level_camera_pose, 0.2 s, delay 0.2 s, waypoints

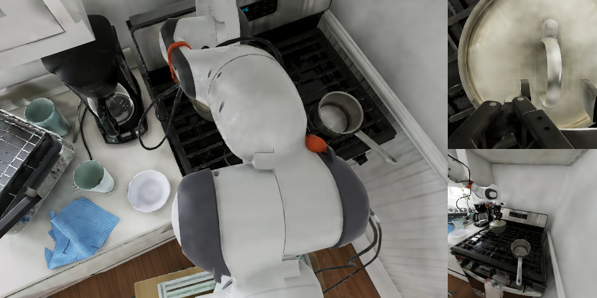R -9 712 499, 0 100 1, -100 0 0, 48. Camera 894, 2 94 35, 100 -2 0
R498678375500600501400500500048

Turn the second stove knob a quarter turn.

R510670362483598503405483527039
